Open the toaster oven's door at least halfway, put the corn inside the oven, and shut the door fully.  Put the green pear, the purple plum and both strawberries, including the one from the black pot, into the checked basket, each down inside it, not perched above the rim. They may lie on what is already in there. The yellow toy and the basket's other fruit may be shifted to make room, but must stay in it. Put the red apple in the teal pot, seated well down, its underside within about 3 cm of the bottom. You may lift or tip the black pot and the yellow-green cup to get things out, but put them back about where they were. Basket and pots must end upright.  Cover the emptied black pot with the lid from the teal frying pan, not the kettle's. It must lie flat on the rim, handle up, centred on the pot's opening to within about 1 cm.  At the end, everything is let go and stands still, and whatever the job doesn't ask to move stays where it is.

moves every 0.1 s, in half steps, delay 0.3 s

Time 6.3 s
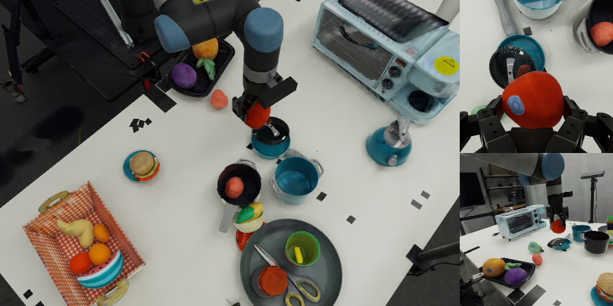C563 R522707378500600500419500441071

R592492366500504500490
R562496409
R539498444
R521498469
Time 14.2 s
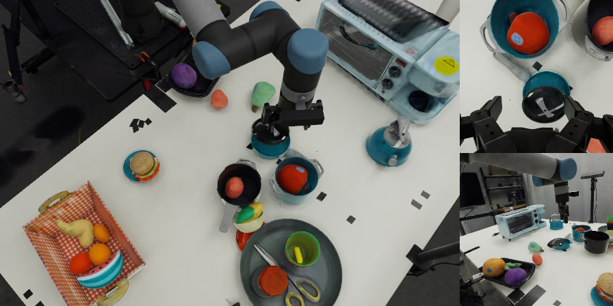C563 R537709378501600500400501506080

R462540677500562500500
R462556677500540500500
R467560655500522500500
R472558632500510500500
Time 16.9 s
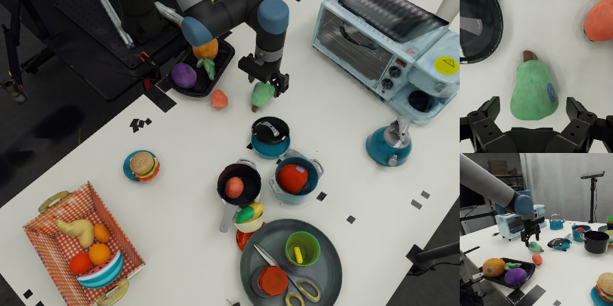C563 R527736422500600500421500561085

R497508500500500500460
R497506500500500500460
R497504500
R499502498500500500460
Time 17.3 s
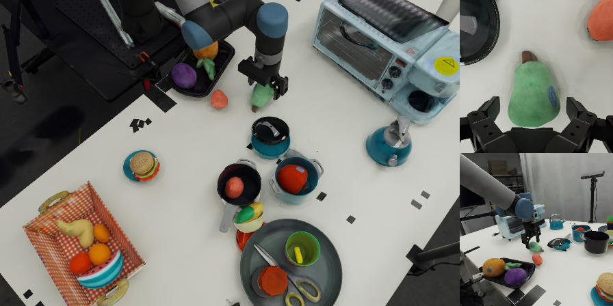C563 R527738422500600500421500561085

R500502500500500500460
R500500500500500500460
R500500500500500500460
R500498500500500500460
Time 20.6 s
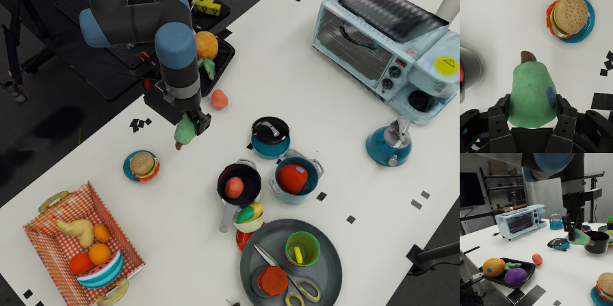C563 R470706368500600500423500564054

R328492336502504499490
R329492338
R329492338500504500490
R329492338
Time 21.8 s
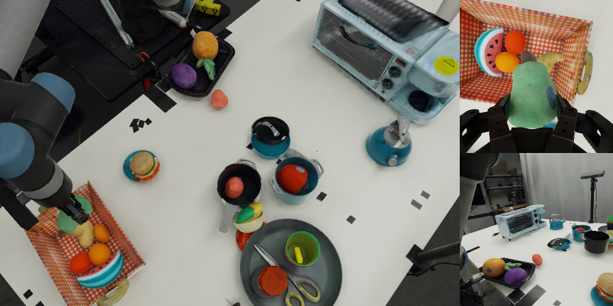C563 R410701311500600500426500568054

R487508487
R494508492
R497506497
R499504498
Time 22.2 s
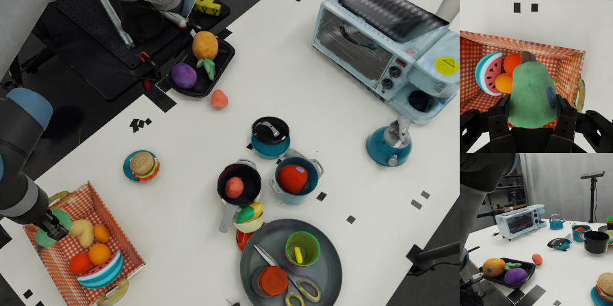C563 R404701306500600500427500568054

R501502502
hold
hold
hold
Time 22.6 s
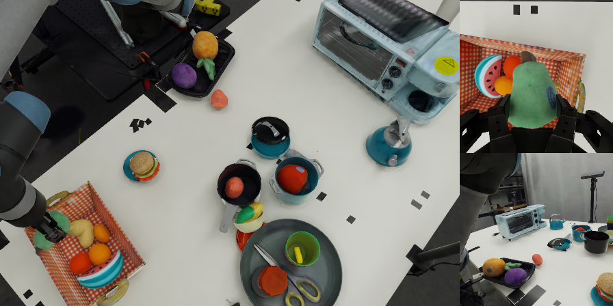C563 R403702305500600500427500568054

hold
hold
R503496500
R502494499
R502494499
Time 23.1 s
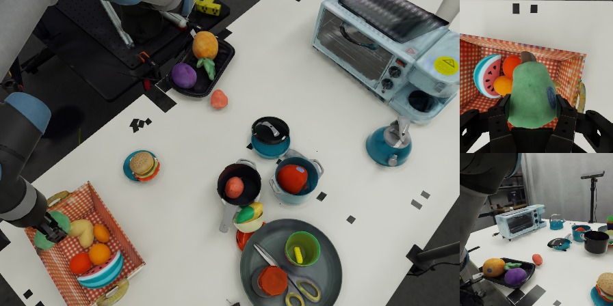C563 R403703305500600500427500568054

R502496499
R502496499
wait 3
R500530497
R499560496
R499586496
R499606498
R499616498
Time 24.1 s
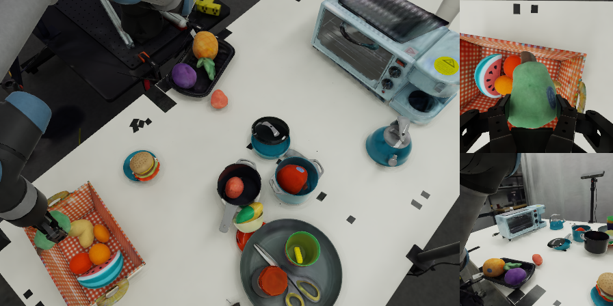C563 R404703305500600499427500568054

R500620500
R500622503
R500622503
R507610499
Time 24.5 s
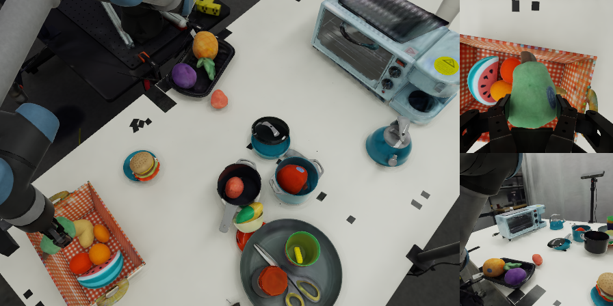C563 R404713304499600499427500568054

R511598494
R520576486
R527558480
R524542482
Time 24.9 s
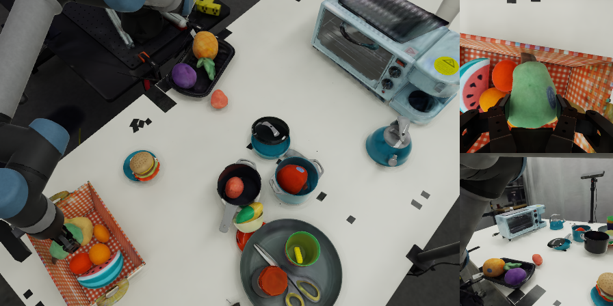C563 R404725304499600499427500568054

R518530487
R511522494
R506518498
R503516500
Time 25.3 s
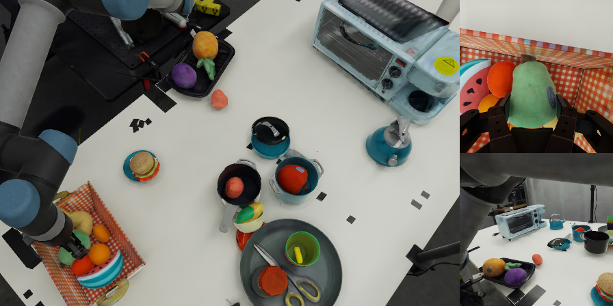C563 R406730302499600499427500568054

R501516502
R501514502
R500512503
R501508502
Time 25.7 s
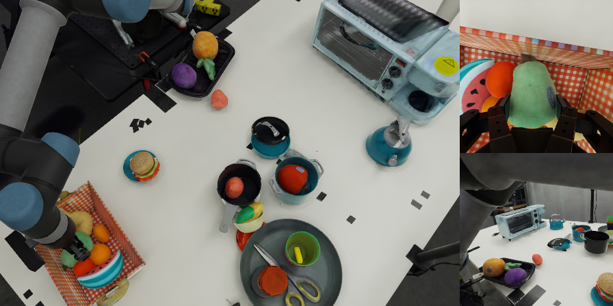C563 R407731301499600499427500568054

hold
hold
hold
hold
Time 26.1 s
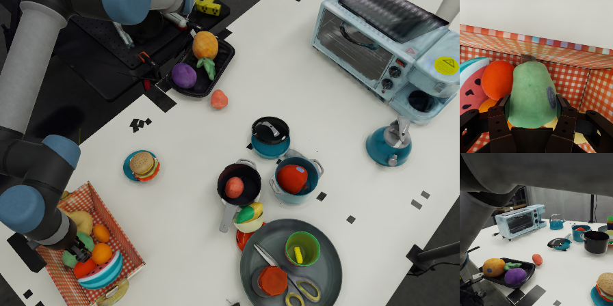C563 R407733301500600500427500568054

hold
R500498500500500500522
R500498500500500500522
R500498500500500500522
R500498500500500500522
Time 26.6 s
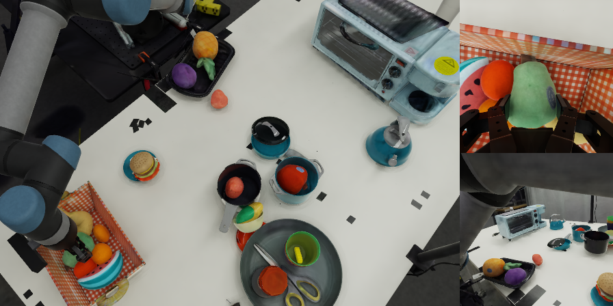C563 R407733301500600500427500568054

R500498500500500500519
hold
hold
hold
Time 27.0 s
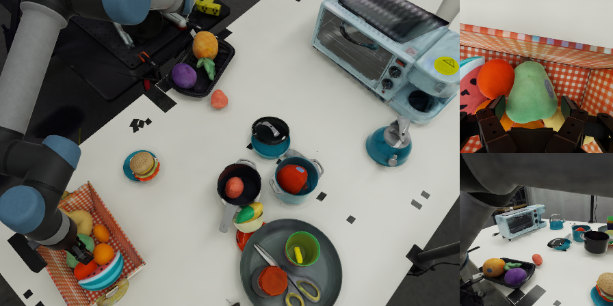C563 R407733301500600500427500568076

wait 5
R499464498
R499432498
R500384500
R501346502
R521344532500512500500
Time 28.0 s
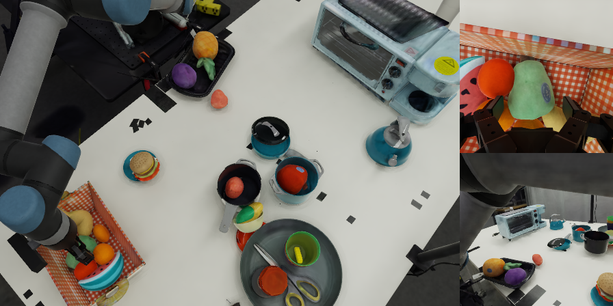C563 R407731301500600500427500568076

R544354562500524500500
R578396607500542500500
R606434643500556500500
R626468671500566500500
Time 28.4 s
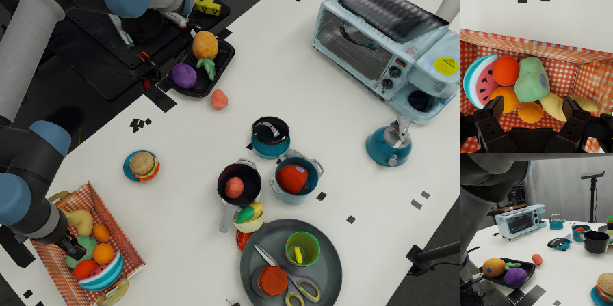C563 R409715303500600500428500570076

R638488687500570500500
R644500695500574500500
R645504699499576498500
R646508701499576498500
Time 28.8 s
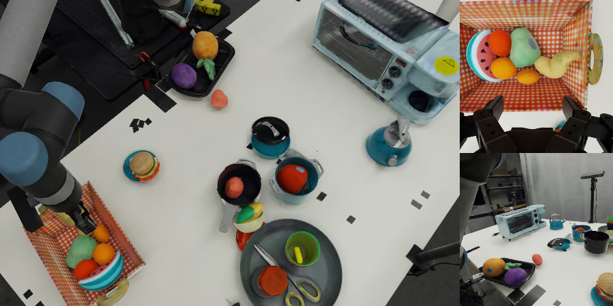C563 R421707320500600501447499585076

R646508701499576498500
R646510701500576500500
R646510701500576500500
R646510701500576500500
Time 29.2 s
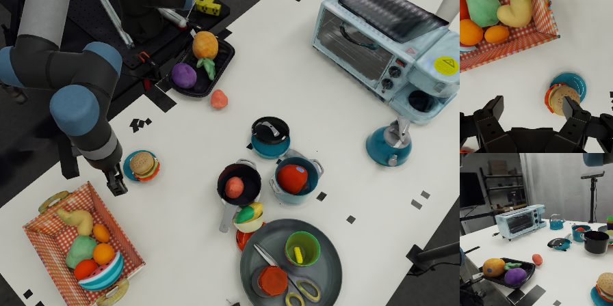C563 R439707343500600500476500597076

R645510702500576500500
R643510701500578500500
R643510701500580500500
R637520693500576500500
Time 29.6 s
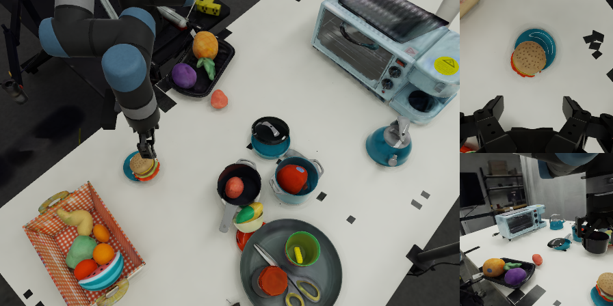C563 R457708367500600500507500600076

R632528684500570500500
R626548676500550500500
R621564670500532500500
R603568646500518500500
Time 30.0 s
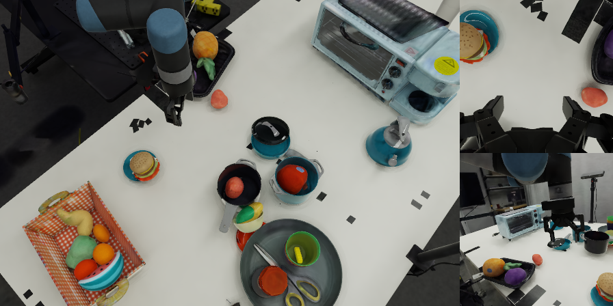C563 R474709390500600500539500592076

R587568623500508500500
R558552585
R535534554
R517520530
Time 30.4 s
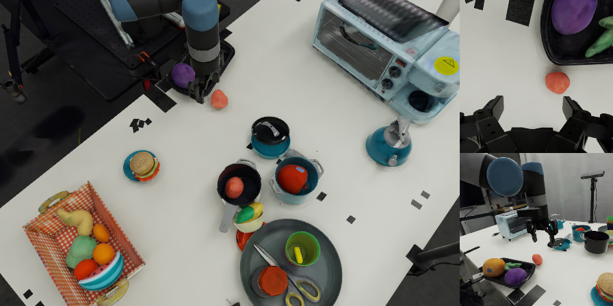C563 R488716409500600500551500586076

R507512515
R502506509
R499504506
R500502503
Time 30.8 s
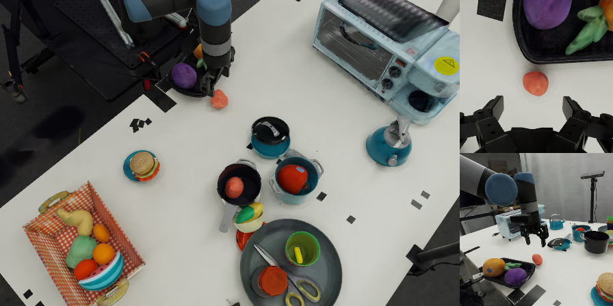C563 R493720415500600500551500586076

hold
hold
hold
R497524500
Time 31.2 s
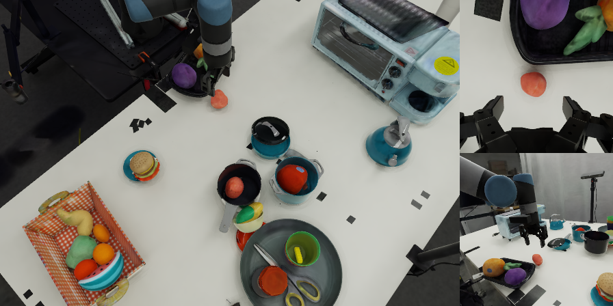C563 R493720416500600500551500586076

R494548502
R494568502
R491582502
R493586501
R494584499
R496580501
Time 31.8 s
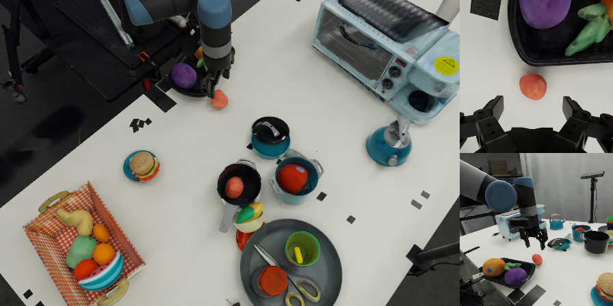C563 R492726416500600500551500586076

R497574500
R497556500
R497538500
R497524500
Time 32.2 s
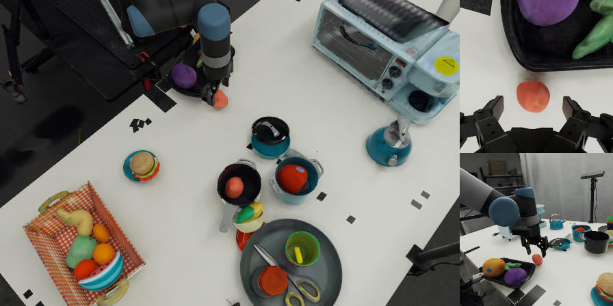C563 R492735416500600499551500586076

R497514500
R497510500501502502460
R497506500501502502460
R499506498501502502460
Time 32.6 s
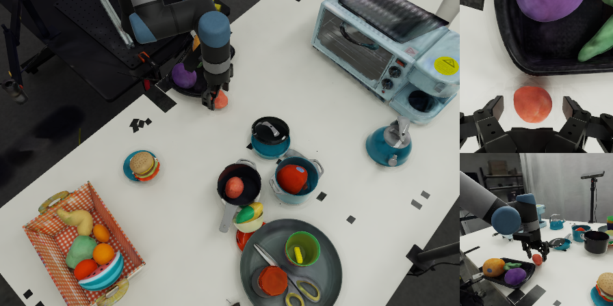C563 R492739416500600499551500586076

hold
R499502498500500500460
R499498498500500500460
R502498499500500500461
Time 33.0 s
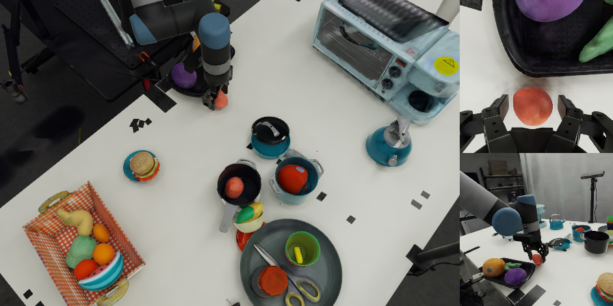C563 R492740416500600500552500586050

R502496499500500500461
R502496499500500500461
hold
hold
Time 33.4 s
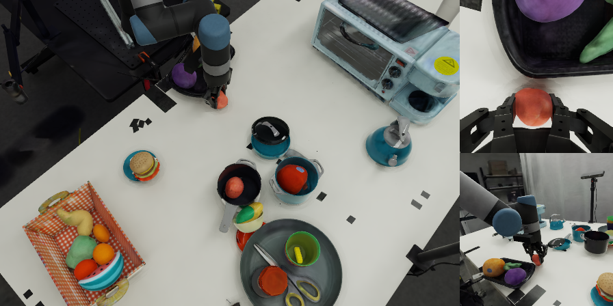C563 R491740416500600500552500586039

hold
hold
hold
hold
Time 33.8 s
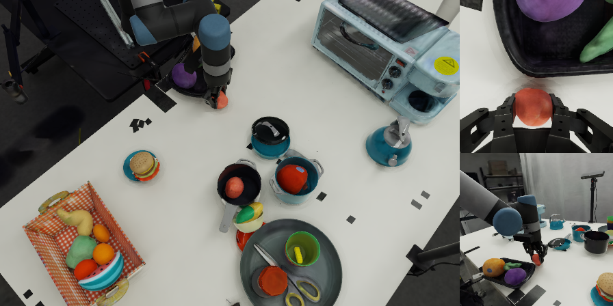C563 R492740416500600500552500586039

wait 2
R500468500
R500436500
R497390497
R494354492
R476346462499490498490
R458348434499482498490
R431380389499466498490
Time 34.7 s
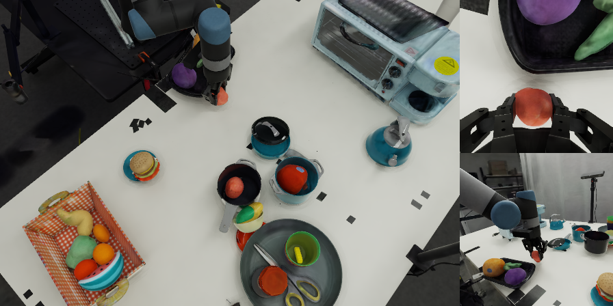C563 R492731416500600500552500586039

R407410354500450500490
R391440325500442500490
R380460309500436500490
R373474301500436500490
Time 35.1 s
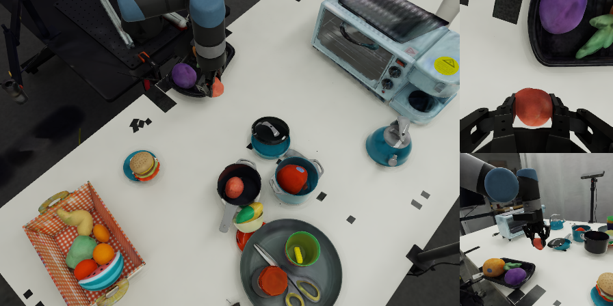C563 R486714407500600500544500590039

R370480296500436500490
R368484295503436500490
R368486295503436500490
R368488295503436500490
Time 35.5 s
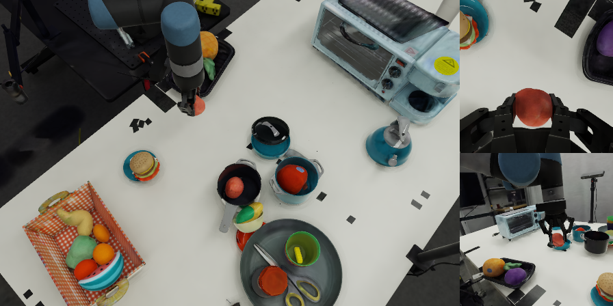C563 R472709384500600499518501598039

R368488295503436500490
R367488293502436499490
R367490293502434499490
R367490293500434500490
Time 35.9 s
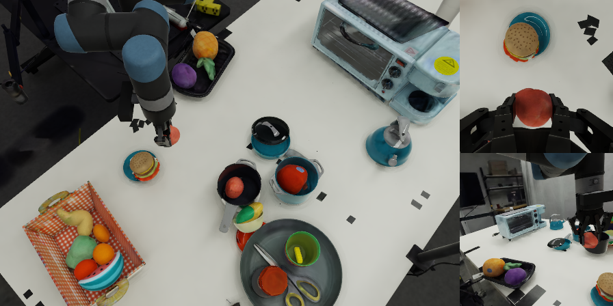C563 R459706362500600500495500600039

R368490295500434500490
R370490296500436500490
R371492298503436500490
R389520329503446500490
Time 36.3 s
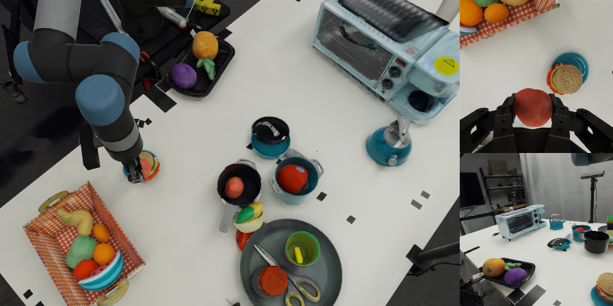C563 R442704334500600500465501594039

R408546361503456500490
R437572409502470499490
R460590445502482499490
R476596471502490499490
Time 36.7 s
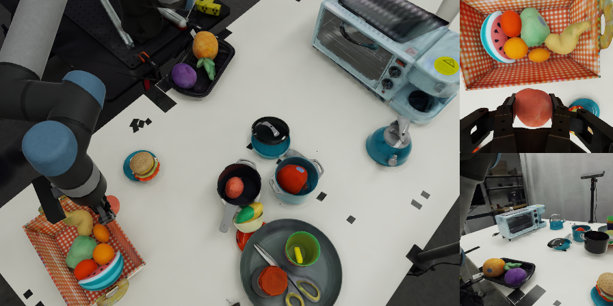C563 R430702313500600500445500584039

R486596486
R492596494
R496596498
R497596500
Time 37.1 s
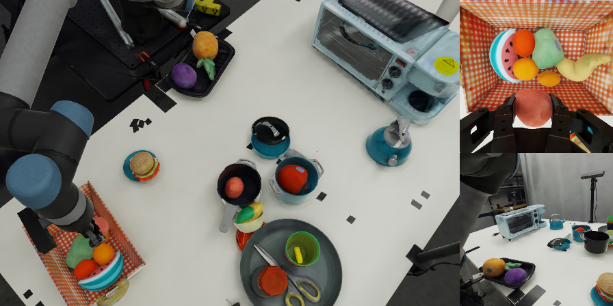C563 R424710305500600500437500578039

R497596503
R497594503
R497592503
R497574503
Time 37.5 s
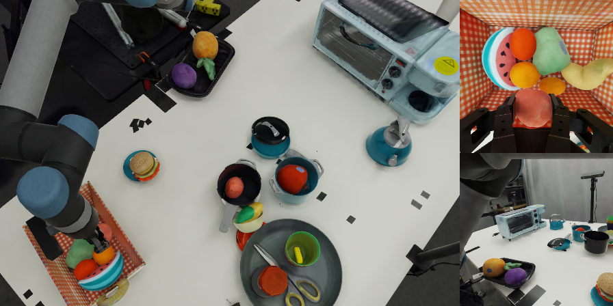C563 R423721304500600500437500577039

R497554503
R497538503
R497526503
R497520503
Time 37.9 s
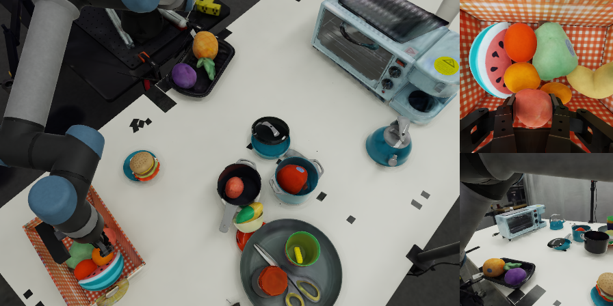C563 R423729304500600500437501577039

R497518503
R497516503
R497512503
R498508501
